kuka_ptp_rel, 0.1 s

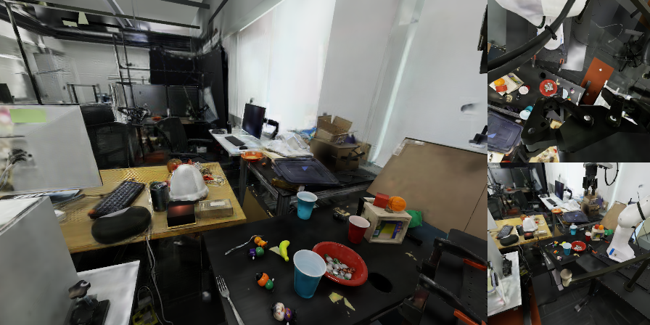R joints 8 -44 4 -134 13 81 4, 248 118 646, -21 14 -97, -10 98 17, 89. Camera 247 601 602, 70 -61 -36, -65 -76 4

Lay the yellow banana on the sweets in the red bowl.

PTP_REL {A1 -0.26, A2 1.20, A3 -0.07, A4 -0.33, A5 -0.58, A6 1.69, A7 -0.55}
GRIP(65.6)
